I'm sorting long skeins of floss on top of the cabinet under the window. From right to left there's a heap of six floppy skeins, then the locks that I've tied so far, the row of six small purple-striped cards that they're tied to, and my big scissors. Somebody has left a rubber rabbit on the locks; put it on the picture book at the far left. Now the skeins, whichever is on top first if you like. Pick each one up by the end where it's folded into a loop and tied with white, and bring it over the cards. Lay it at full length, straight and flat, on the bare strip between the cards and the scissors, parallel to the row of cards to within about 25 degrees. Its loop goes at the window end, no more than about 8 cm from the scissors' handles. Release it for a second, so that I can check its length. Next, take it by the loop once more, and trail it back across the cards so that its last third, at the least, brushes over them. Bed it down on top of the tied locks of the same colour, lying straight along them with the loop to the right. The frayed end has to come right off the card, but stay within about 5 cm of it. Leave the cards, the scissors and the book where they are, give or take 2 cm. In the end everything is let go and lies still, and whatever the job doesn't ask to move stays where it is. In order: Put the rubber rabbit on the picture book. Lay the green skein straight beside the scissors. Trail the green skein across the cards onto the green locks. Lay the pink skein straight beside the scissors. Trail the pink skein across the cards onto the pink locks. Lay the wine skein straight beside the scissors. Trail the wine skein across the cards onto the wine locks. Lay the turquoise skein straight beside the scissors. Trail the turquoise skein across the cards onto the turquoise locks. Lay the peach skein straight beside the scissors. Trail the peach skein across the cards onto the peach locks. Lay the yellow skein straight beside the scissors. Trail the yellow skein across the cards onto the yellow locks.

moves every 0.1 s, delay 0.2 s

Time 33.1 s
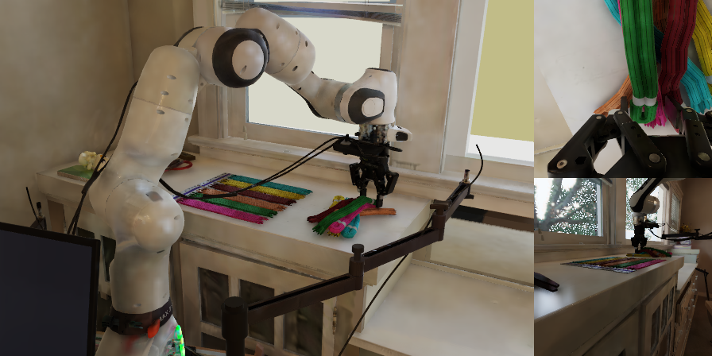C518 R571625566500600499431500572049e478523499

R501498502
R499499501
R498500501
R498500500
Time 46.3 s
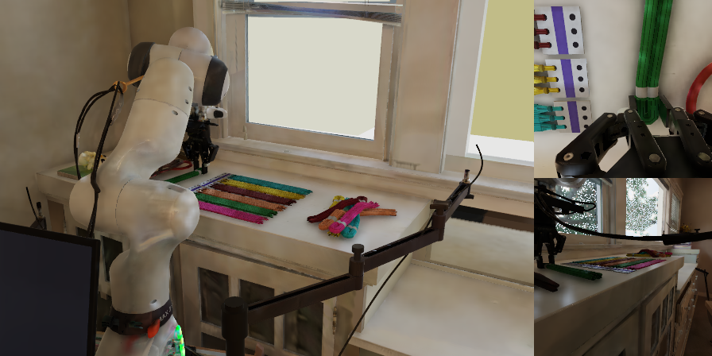C518 R448628647500600499414501551030e453535530

hold
hold
hold
R500489499500501500490
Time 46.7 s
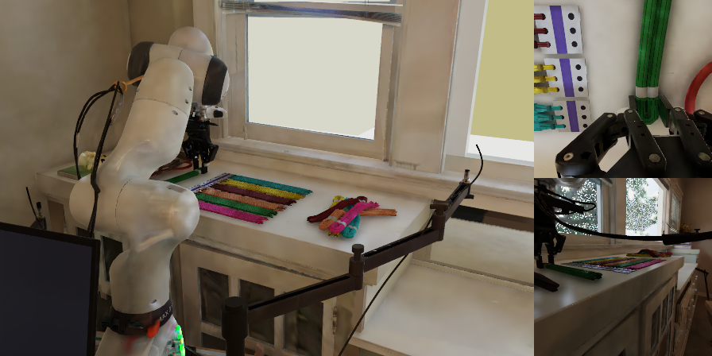C518 R447628647500600500414500551030e453535529

R500477499500502500490
R494460489500514500490
R488446479499525501490
R480441465498537502490
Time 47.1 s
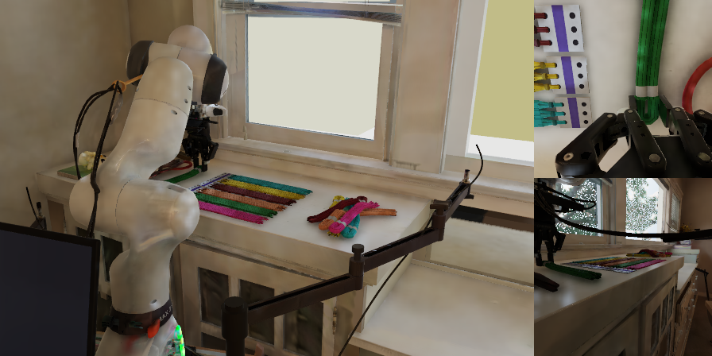C518 R448625647501600501415500552030e453533528

R474440455497544502490
R472443449497549501490
R471446447497551501490
R472449447497552501490
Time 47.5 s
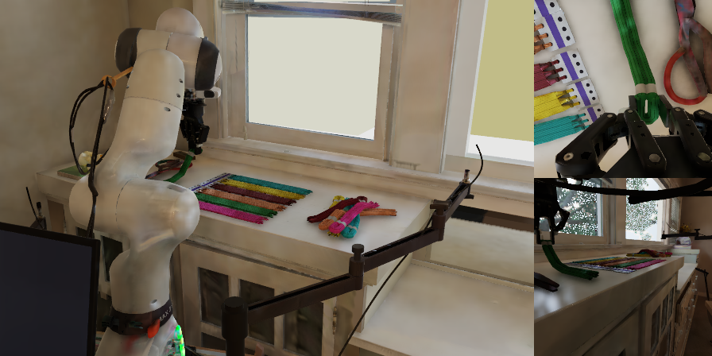C518 R443609641500600503438498578030e449525520

R472450447497552502490
R472450448497552502490
R472449449497552503490
R472452452497550503490
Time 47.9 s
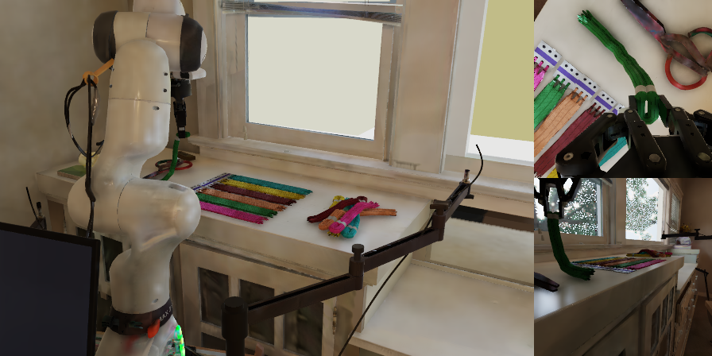C518 R436592629502600503485498599030e443516507

R473454455498547503490
R477464462498538502490
R480472469497530502490
R485485479497519503490
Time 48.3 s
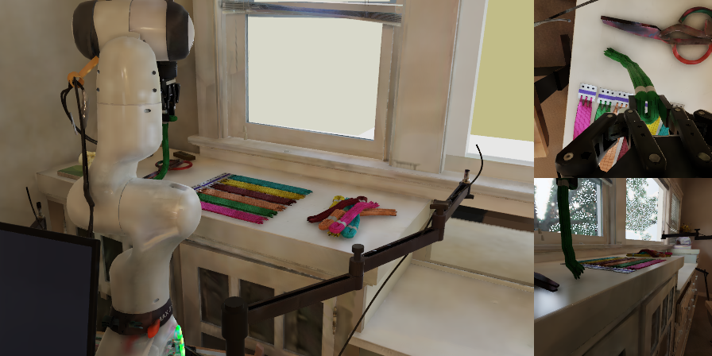C518 R429577617502600503533497594030e439511495

R489494488497511503490
R492499494497505503490
R492501496496503503490
R492500497497502503490
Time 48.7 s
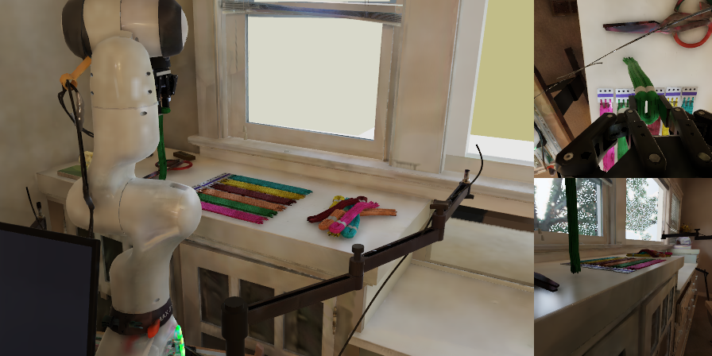C518 R427572611503600503551496586030e437509490

R491499497497501504490
R492499498497501503490
R494498500
R496498502
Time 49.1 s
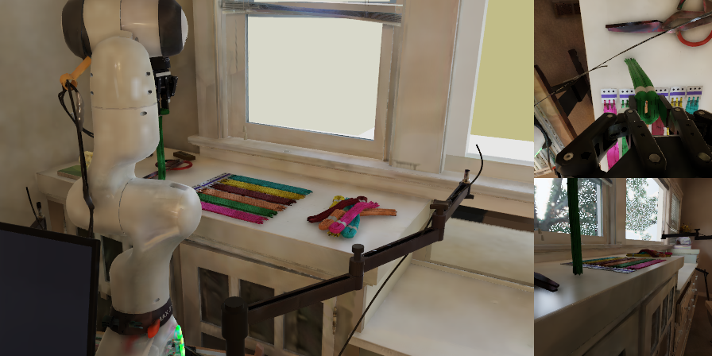C518 R426572610501600501553498585030e437509490

R498498504
R499499505
R500500504
R500501503
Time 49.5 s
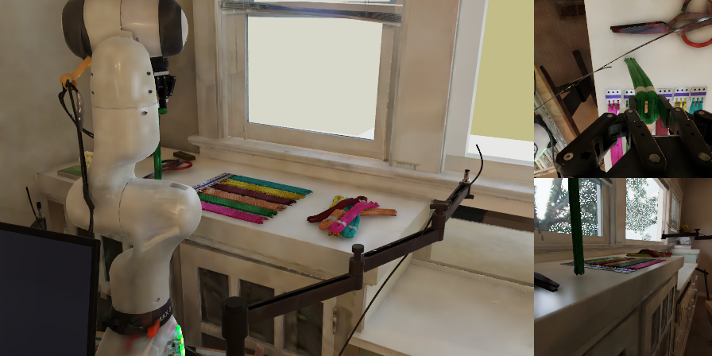C518 R425572609500600500553500585030e438510490

hold
hold
hold
hold
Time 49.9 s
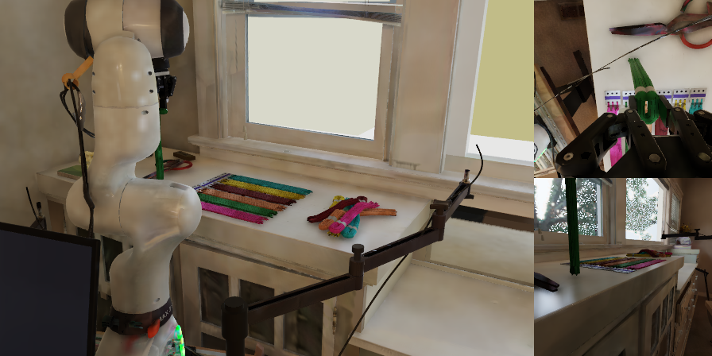C518 R425572610500600499553501585030e438510492

hold
hold
hold
hold
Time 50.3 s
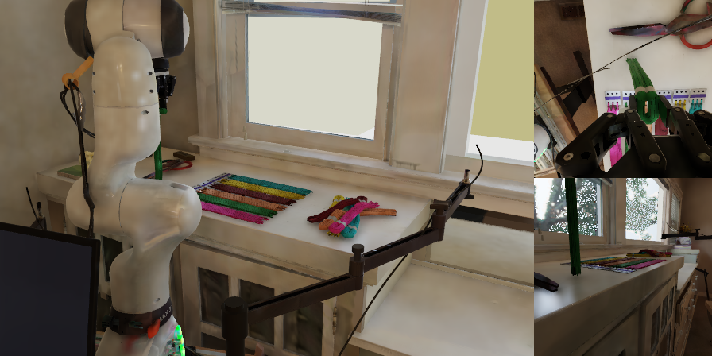C518 R424572610500600499553501585030e438510492

hold
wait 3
R511503492
R521507486
R531514479
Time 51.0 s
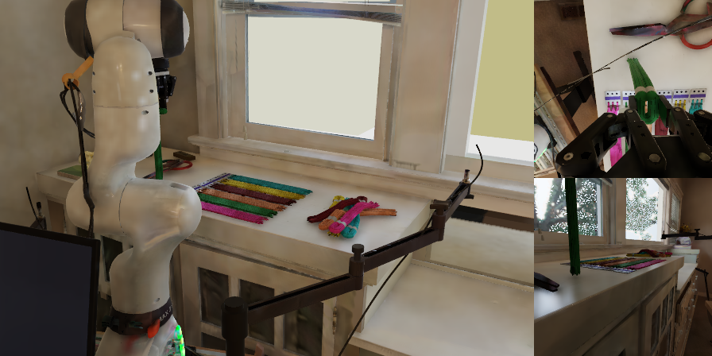C518 R425572610500600499553501585030e438510491

R537520474
R538524473502498500490
R536530475503497501490
R533534476504497501490
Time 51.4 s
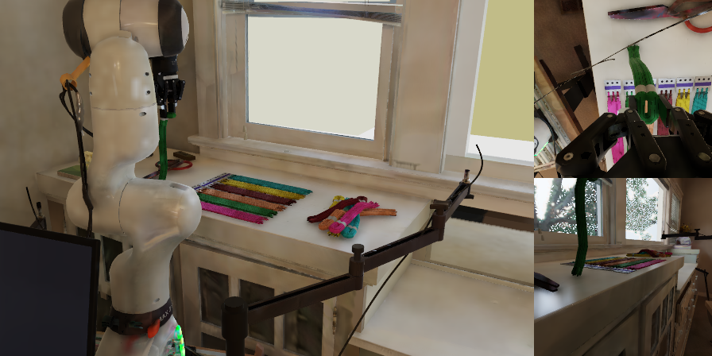C518 R434576605501600497555502584030e438509487

R531538477504498501490
R522529483504498500490
R522529483504498500490
R522530483504497500490
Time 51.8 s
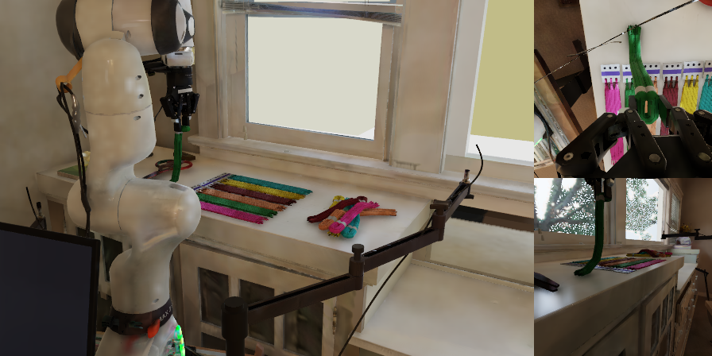C518 R444585599500600497555503584030e438508481

R527534482504497501490
R522528485504498501490
R523529485504498501490
R523529484504498500490
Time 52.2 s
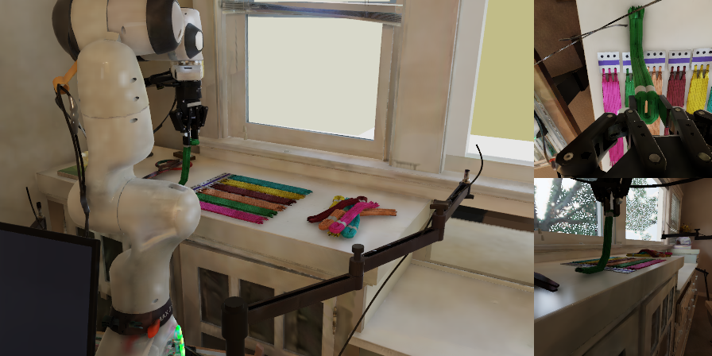C518 R450592595500600497554502584030e438507478

R526533482504497500490
R521526485503497500490
R523527484503497500490
R526527484504498500490
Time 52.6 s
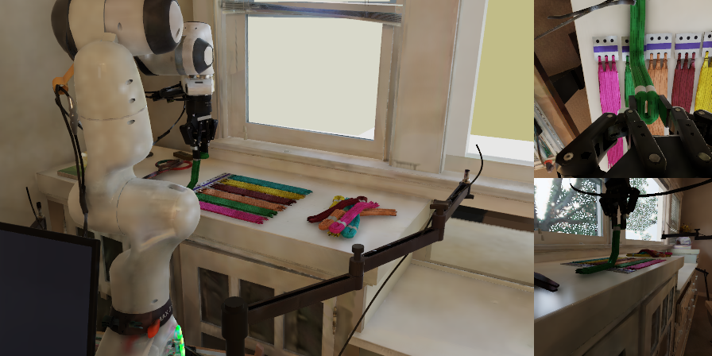C518 R456601590500600497555503584030e438507476

R530530482504498500490
R524524485504498499490
R526522483504497499490
R528521481504497499490
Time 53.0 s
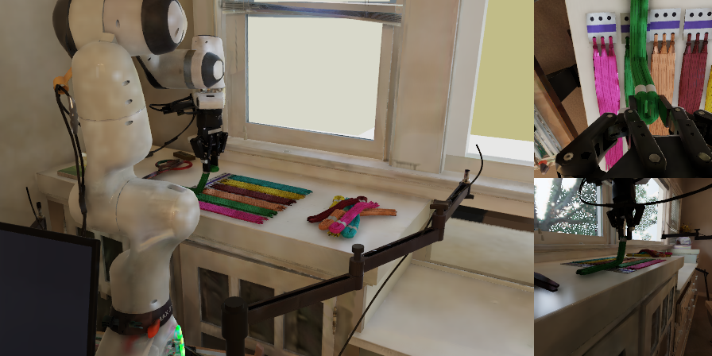C518 R464608586499600497555503584030e439507475

R534522478504497499490
R528517482503497499490
R531515481503497498490
R533513480503497498490
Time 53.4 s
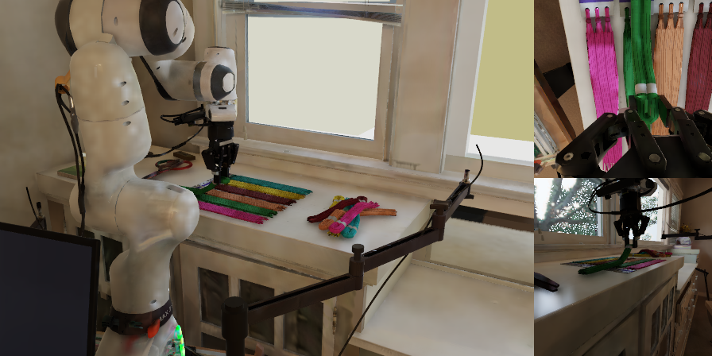C518 R472615581498600497555503584030e439507474

R538513477503497498490
R532510480503497498490
R534509479503497497490
R535509478503496497490
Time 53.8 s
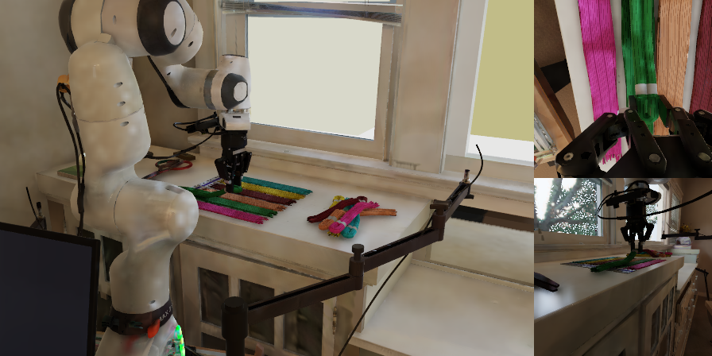C518 R480619575497600497555504583030e440507474

R539510476503496497490
R532509480503496497490
R530509481503497497490
R526508483502496497490
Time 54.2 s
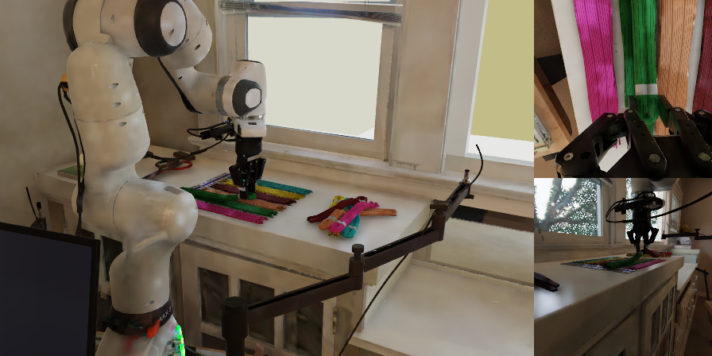C518 R490622569497600498555503583030e441507473

R525508484502496497490
R523507486502496497490
R520506489502497497490
R517506491502497497490
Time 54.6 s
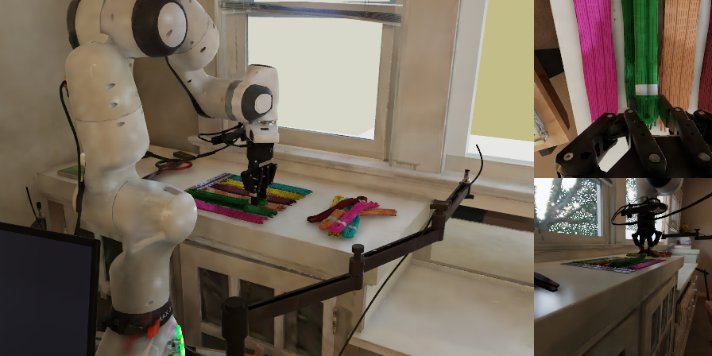C518 R497623564497600498555503583030e442507472

R515506493502497497490
R514506494502496496490
R514506494501496496490
R514507494501496497490
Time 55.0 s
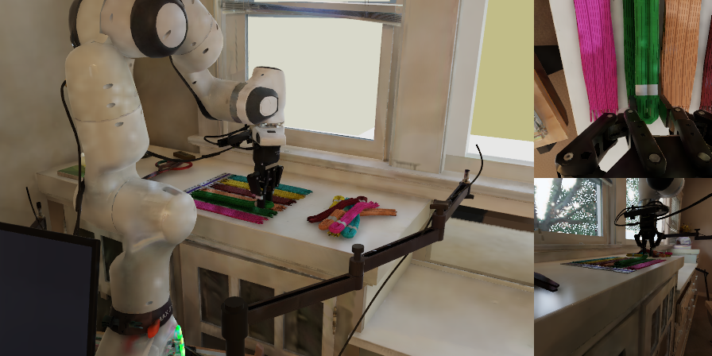C518 R501624562497600499555503583030e443507472

R514507494501497497490
R513507495502497497490
R511506497501497497490
R509506498501496497490
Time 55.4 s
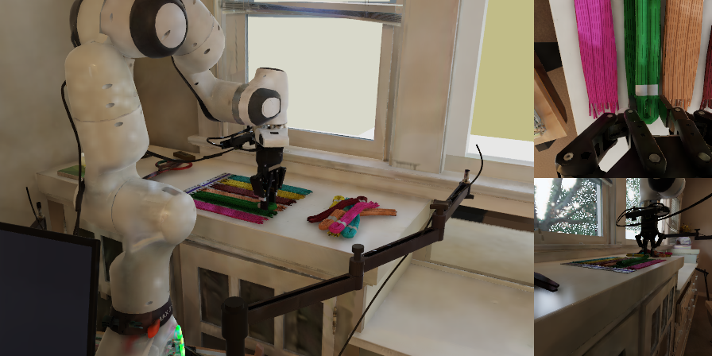C518 R503625561497600499555502583030e443507472

R507505499501496497514
R507505499501496497510
R507505499501497497510
R506505499501497498505
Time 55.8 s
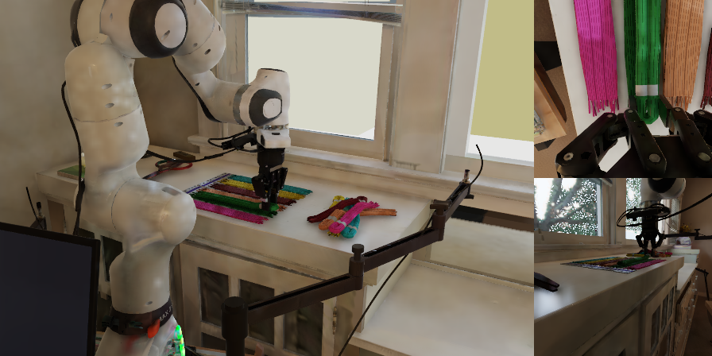C518 R503625560498600499555502584033e443507472

R504504500
R502502500
hold
hold
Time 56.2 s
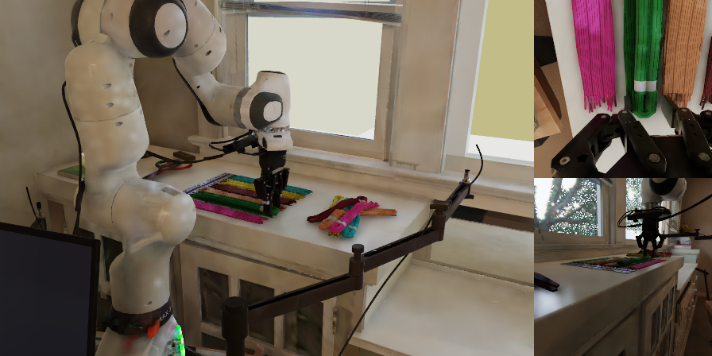C518 R505626560500600500553500585041e443507472

hold
hold
hold
hold
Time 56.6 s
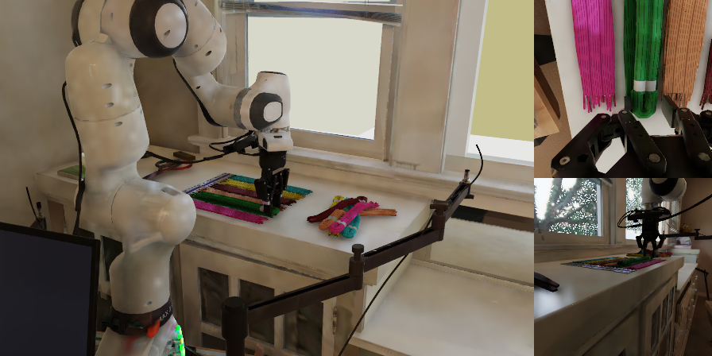C518 R505626560500600500552500585041e443507472

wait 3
R499487500500502500500
R499476500500503500500
R504455495500512500500
R508439487499520501500
R519443474499533501500
R527455463499542501500
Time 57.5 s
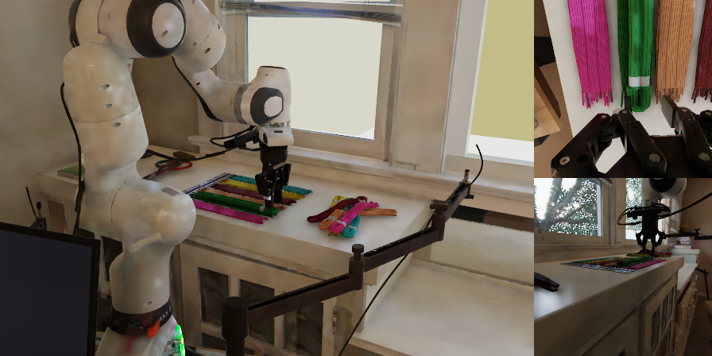C518 R507621560501600501556499583041e442507471

R533475456499548501500
R535489453498550502500
R536497452498551502500
R536500453498551503500
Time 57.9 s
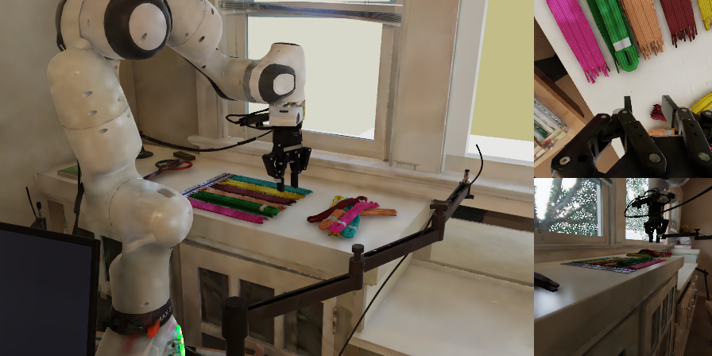C518 R518609549502600502587497549041e438507465

R535500454499552503500
R535501455499552503500
R534501458499550503500
R534502461499547503500
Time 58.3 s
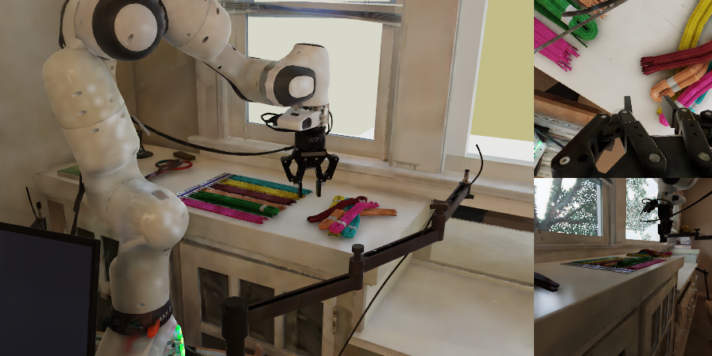C518 R529609537502600502600498506041e437507465

R529501471499538502500
R524500478498531502500
R515500489498520502500
R508499496499511502500
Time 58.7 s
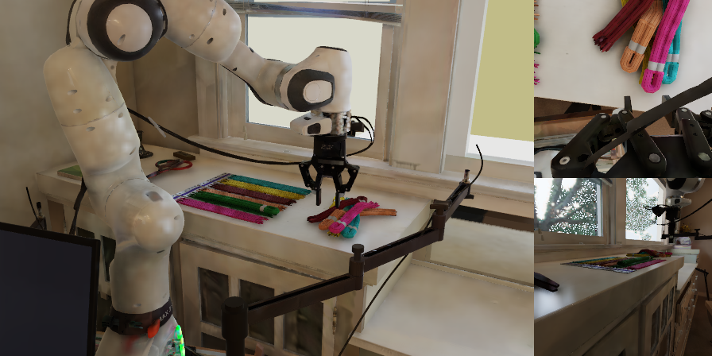C518 R538610525501600501593499462041e438507466

R504499500499506502500
R502498501499504502500
R502498501499503502500
R501498501499503502500
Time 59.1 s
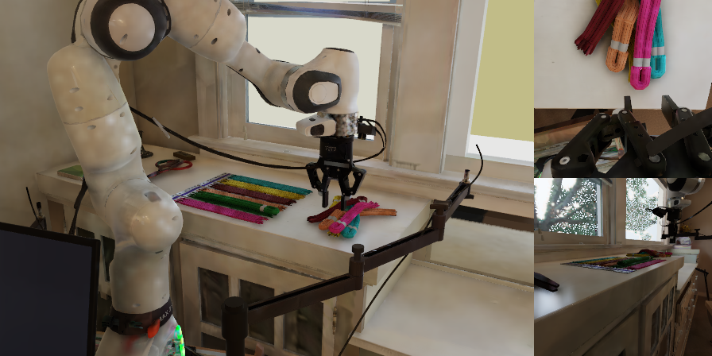C518 R541610523501600501588499452041e440507467

R500498500
hold
hold
R499499501
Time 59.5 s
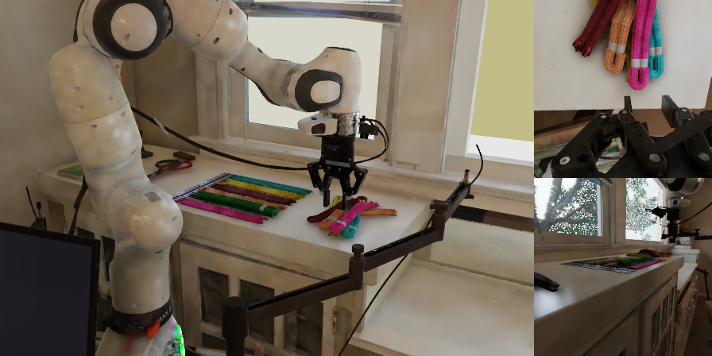C518 R541610523501600500587500450041e441507467

hold
hold
hold
hold
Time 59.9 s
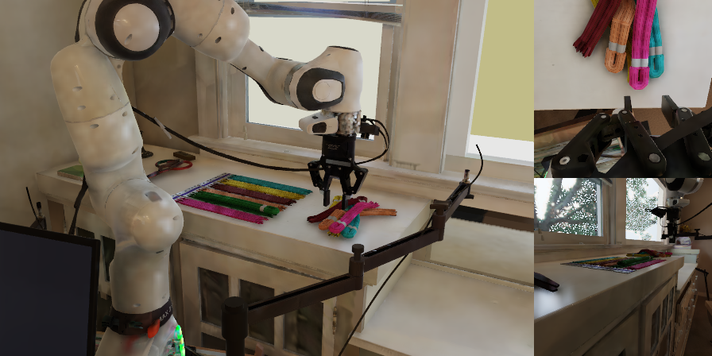C518 R541609523499600500586500450041e441507468

hold
R502511504
R504520509
R505521509500501499500
R507525509
R507525508
R506524507502501498500
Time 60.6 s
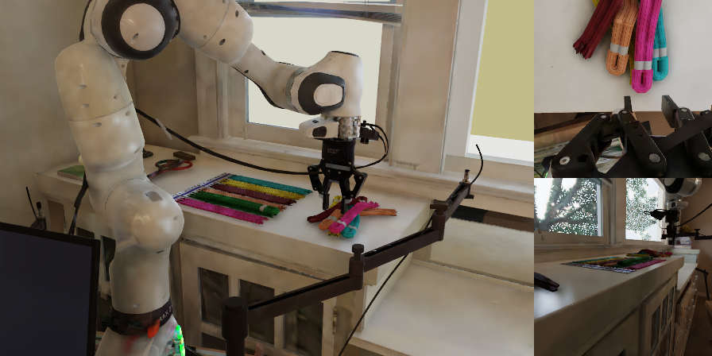C518 R541614524498600498586501449041e444507469

R504522506502501498500
R503517506502501498500
R502515505503500498500
R501513505503500497500
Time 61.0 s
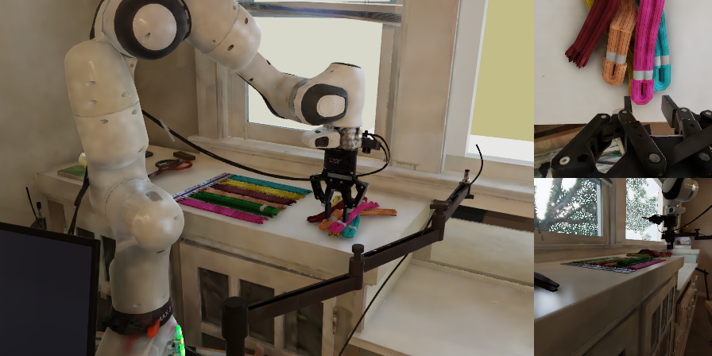C518 R542619525498600498586501449041e447507472

R501513504503500497500
R500514503503500498500
R500514503503500498500
R500512503503500498500
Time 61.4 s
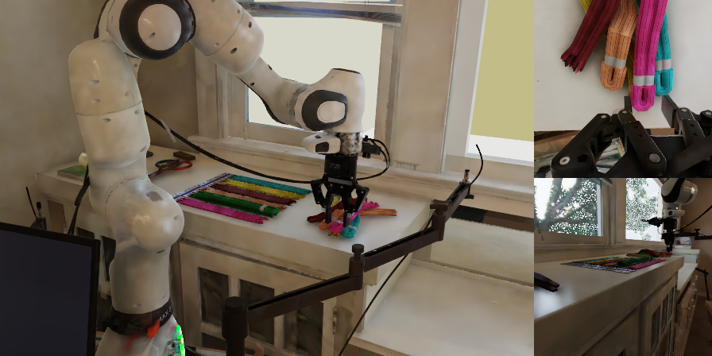C518 R543622525498600498586500449041e449507473

R500509503503500498500
R500507503503500498500
R500505503503500498500
R500504503503500498500
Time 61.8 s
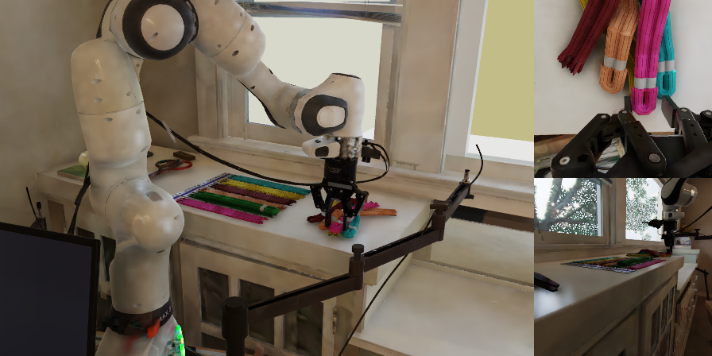C518 R543624525498600497586500449041e449508474

R500504503503500498500
R499504503503500498500
R498502502
hold
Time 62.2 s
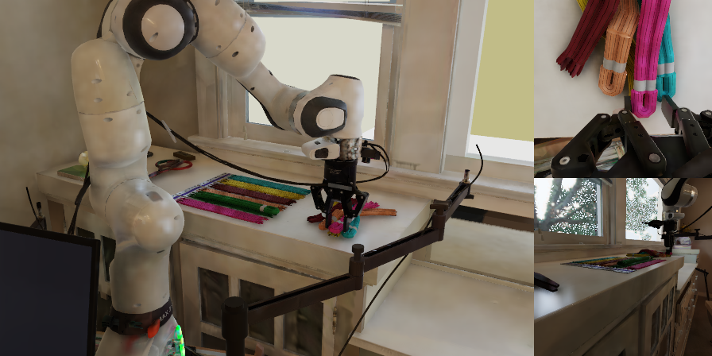C518 R543625526500600499586500449041e449508474

R498498500
R498497500
R498497499
R499498499
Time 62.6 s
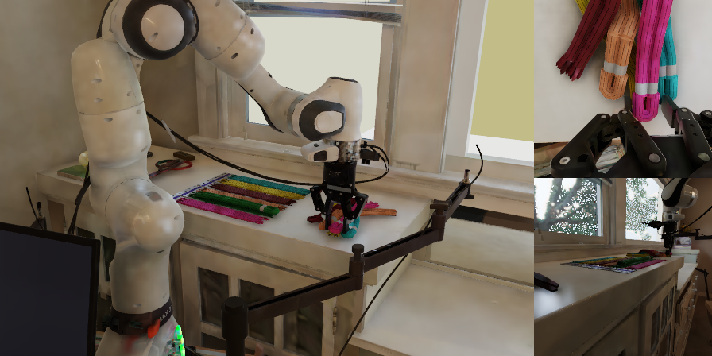C518 R543626526500600500586500448041e449508474

R499498499
hold
hold
hold
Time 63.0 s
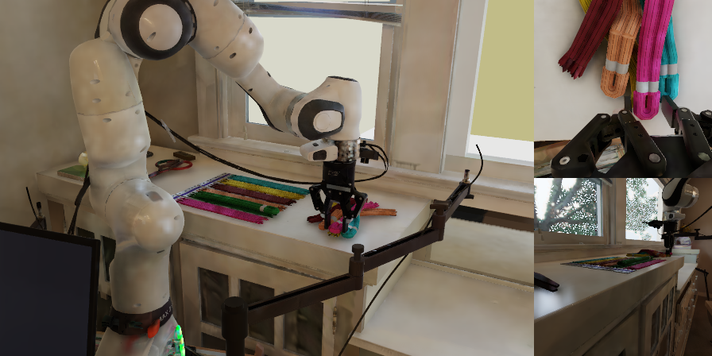C518 R543625526500600500586500449041e449507473

hold
hold
R501500500500501501460
R501500500500501501460
R501500500499500500461
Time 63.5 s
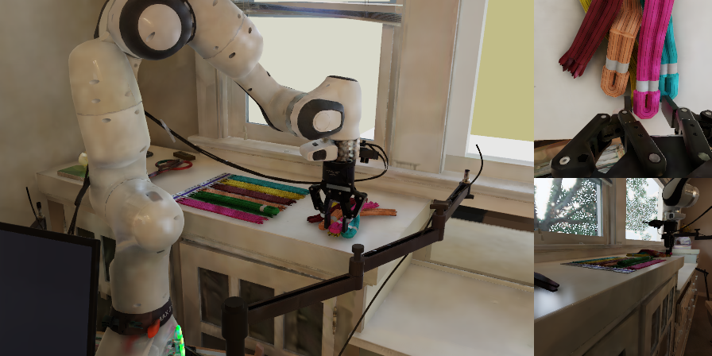C518 R543625526500600500586500449040e448507473

R501500500499500500470
R500500500499500500470
R501500500499500500470
hold
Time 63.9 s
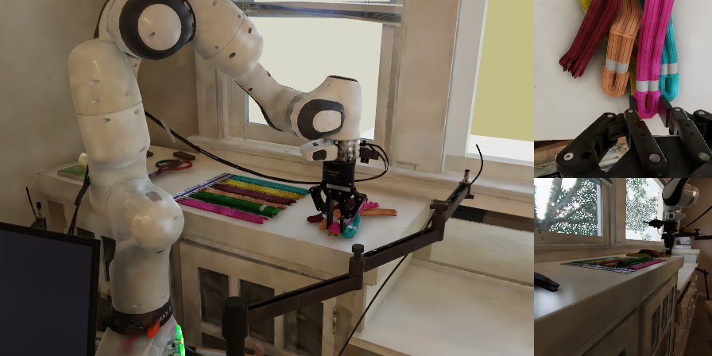C518 R543625526500600501586500449030e448507473

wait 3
R501490502
R502479504
R503459509499499501490
R503442513499498501490
R503427518500491500490
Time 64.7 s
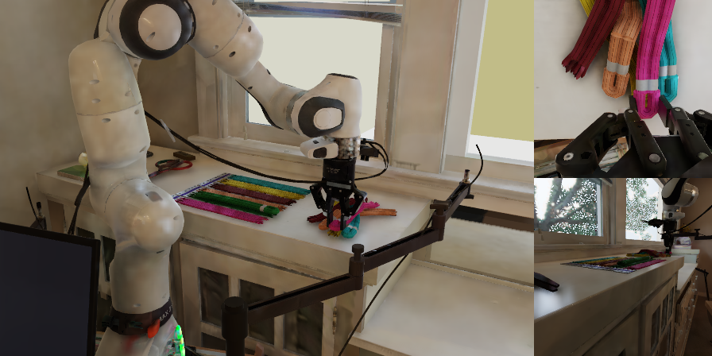C518 R543623527500600500586500449030e448507473

R503420522500484500490
R503419526500473500490
R504420528499465500490
R506423531499460501490
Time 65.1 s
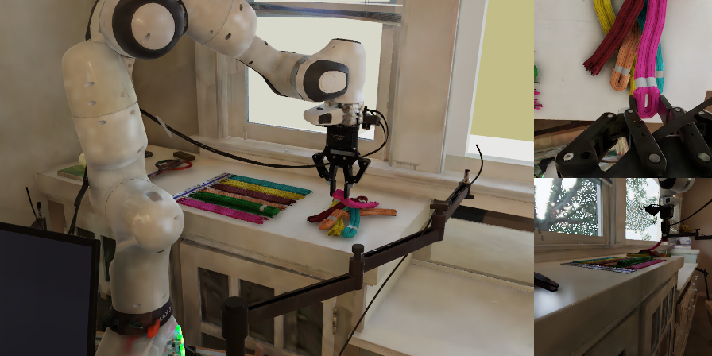C518 R545603533500600501591500458030e445507471

R507424532499457501490
R509430531499459501490
R511437531498461501490
R512452527498468502490
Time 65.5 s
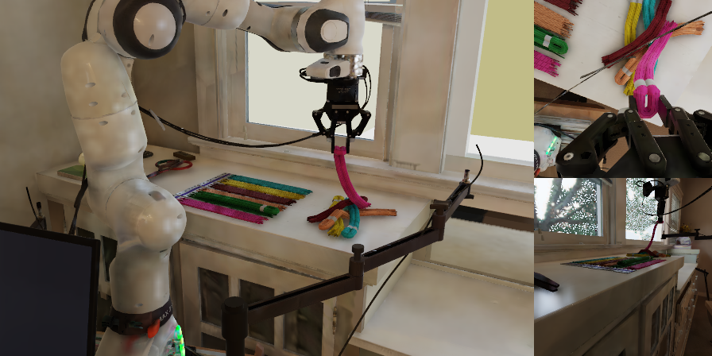C518 R545578541502600501600499496030e445507472

R511464524498474502490
R510481517498484502490
R508492512499491502490
R505499508499495503490
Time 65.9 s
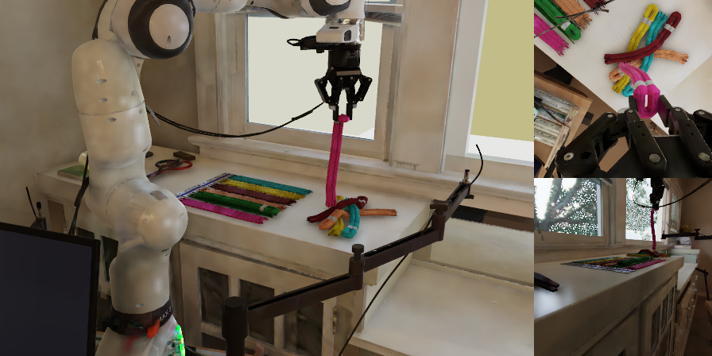C518 R546562547502600501596498527030e449508475

R503501506499497503490
R502501505
R501501504
R501501504
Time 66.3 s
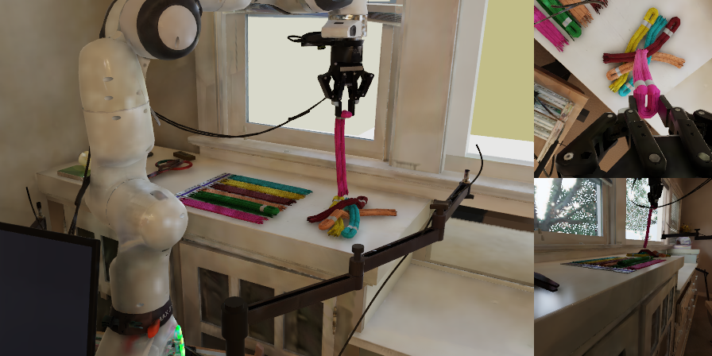C518 R548561549501600500595499532030e451508478

R500501503
R500500502
hold
hold
